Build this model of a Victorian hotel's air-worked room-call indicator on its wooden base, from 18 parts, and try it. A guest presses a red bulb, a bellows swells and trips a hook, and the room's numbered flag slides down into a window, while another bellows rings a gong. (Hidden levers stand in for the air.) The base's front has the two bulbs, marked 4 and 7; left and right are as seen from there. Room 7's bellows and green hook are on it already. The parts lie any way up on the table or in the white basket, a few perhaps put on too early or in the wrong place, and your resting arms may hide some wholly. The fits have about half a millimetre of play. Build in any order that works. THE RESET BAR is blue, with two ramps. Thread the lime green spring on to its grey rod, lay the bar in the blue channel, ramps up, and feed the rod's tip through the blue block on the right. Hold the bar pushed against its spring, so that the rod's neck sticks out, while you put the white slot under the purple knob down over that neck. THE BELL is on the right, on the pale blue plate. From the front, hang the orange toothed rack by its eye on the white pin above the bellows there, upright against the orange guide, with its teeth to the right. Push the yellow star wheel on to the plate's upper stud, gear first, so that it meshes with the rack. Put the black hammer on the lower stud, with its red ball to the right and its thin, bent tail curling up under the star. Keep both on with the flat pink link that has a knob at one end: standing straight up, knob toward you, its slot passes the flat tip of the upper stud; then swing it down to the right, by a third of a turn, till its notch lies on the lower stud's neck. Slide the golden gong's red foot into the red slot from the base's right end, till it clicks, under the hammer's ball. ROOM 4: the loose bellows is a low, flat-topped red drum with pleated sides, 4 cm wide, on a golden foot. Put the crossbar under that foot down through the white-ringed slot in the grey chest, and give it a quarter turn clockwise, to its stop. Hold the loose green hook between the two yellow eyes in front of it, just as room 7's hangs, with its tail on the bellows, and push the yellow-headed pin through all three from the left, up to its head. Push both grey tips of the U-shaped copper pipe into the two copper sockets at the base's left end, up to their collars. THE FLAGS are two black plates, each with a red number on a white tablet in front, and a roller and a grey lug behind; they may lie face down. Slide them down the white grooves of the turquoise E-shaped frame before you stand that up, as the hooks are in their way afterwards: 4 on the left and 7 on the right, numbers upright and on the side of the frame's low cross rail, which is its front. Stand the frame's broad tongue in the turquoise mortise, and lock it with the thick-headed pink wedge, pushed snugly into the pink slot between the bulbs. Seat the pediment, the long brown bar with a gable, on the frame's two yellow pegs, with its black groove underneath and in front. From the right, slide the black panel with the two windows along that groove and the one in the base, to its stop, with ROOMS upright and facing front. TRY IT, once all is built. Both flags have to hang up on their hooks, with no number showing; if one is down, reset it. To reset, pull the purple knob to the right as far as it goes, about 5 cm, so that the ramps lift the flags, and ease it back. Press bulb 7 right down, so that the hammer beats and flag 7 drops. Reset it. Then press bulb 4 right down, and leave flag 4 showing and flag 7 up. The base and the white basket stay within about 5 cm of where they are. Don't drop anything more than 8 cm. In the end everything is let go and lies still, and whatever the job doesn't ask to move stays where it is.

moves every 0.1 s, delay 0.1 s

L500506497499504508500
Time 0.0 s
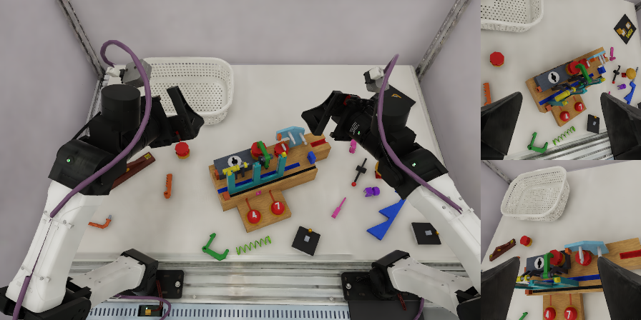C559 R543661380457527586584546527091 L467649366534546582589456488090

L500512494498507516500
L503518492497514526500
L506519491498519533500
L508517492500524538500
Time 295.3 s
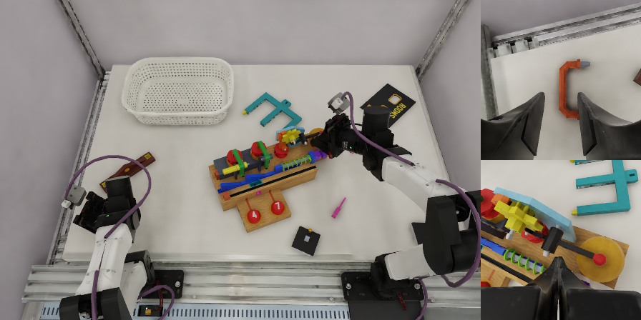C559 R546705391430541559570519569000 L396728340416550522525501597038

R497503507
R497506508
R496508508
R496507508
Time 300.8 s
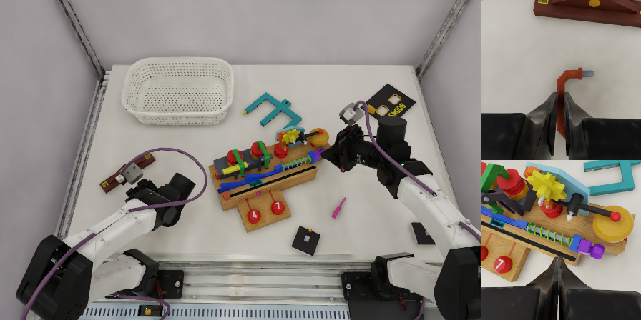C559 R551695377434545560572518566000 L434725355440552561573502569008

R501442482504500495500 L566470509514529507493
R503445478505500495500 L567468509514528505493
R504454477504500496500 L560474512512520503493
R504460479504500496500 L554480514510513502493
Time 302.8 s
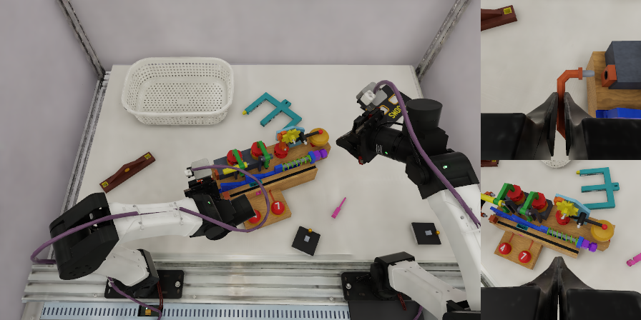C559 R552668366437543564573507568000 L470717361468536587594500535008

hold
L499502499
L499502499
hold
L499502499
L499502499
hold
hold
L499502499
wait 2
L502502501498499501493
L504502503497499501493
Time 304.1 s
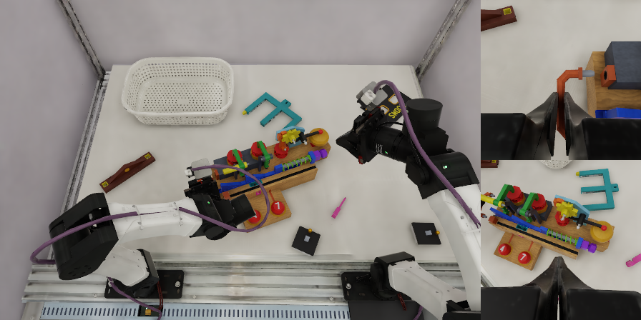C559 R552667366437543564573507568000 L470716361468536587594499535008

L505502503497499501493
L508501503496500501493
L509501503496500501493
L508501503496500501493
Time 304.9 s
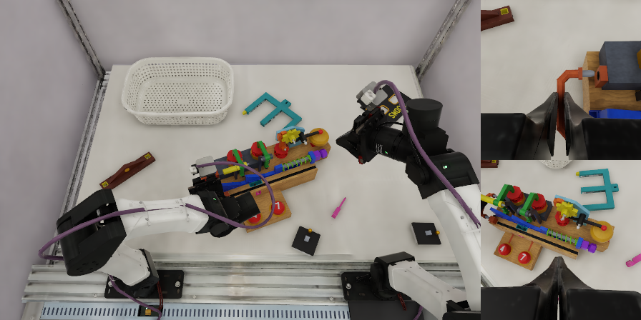C559 R552667366437543564573507568000 L472716362467537587594501535008

L504502501
L507502501
L509501502
L509501502
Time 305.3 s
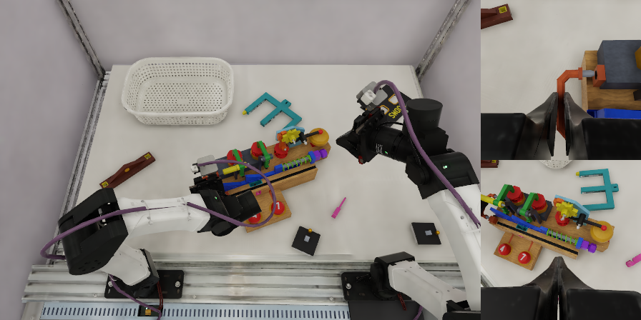C559 R552667366437543564573507568000 L473717362467539586594502535008

L509501502
L511500502
L510499503
L511499503
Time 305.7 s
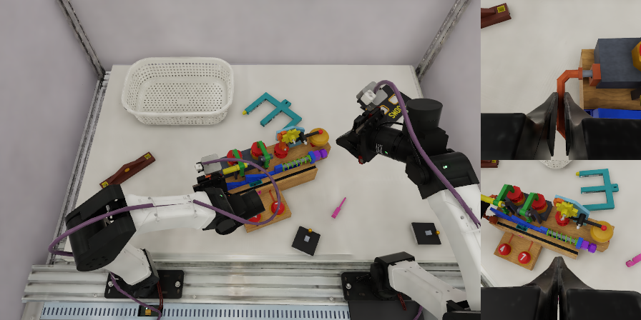C559 R552667366437543564573507568000 L474717362465539585593505536008

L512499504
L513499504501500497493
L512500504502500496493
L512500504502500495493
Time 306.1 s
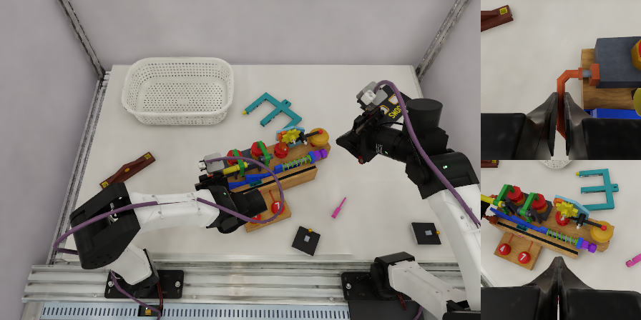C559 R552667366437543564573507568000 L474717362464539585593509535008

L512500504503500494493
L512500504503500494493
L512500504503500494493
L511500504503500494493
L510499503503500494493
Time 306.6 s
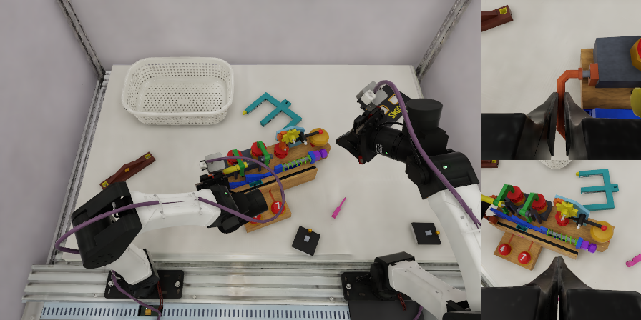C559 R552667366437543564573507568000 L474717362464539585593509535008

L510499503503500494493
L510499503503500494493
L510499503502500495493
L505499502
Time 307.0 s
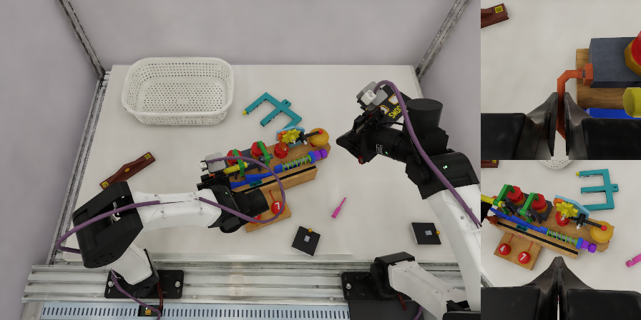C559 R552667366437543564573507568000 L476717363465539585593505536008

L505499502
L504499502
L502499500
L499499499502500499493
L496499498
L493499497502500500493
L493499497
L492499496
L492499497
L492499497
L492499497
L492499497
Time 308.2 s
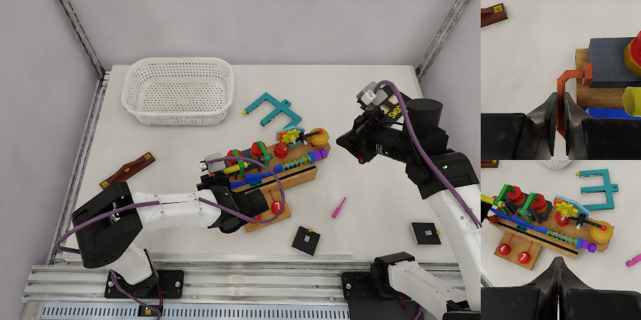C559 R552667366437543564573507568000 L476717363466539585593504536008

L494499497
L496500498501500503493
L498500499500500504493
L500499500500500504493
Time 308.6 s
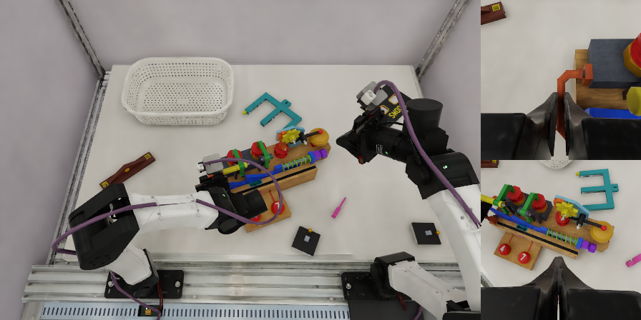C559 R552667366437543564573507568000 L476717363466539586593501536008

L502499501500501504493
L505499502500501505493
L505499502500501504493
L505499502500501504493
L504499502499500503493
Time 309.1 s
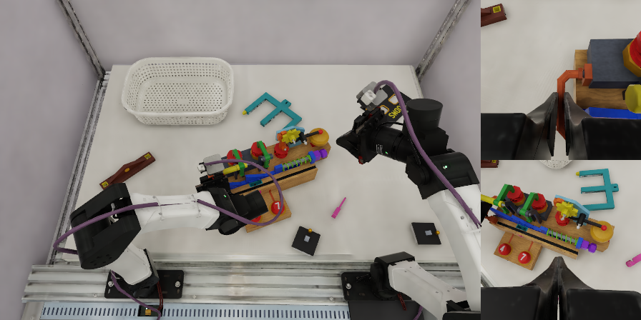C559 R552667366437543564573507568000 L476717363466538586593502536008

L504500502499500503493
L504500502499500503493
L504500502
L504500501
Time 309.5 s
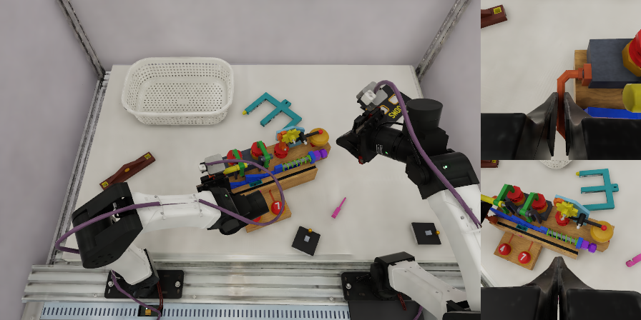C559 R552667366437543564573507568000 L476717363465537586593504536008

L503500501
L503500501
L503500501
L503500501
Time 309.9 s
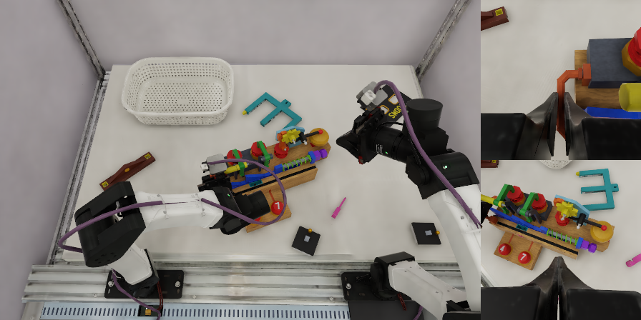C559 R552667366437543564573507568000 L476717363465537586593506536008

L503500501
L503500501
R503505503495504503500 L503500501500500499516
R505509505489508505500 L503501501500500499516
R509517510481513509500 L503500501500500499514
R512524514474518511500 L499500500
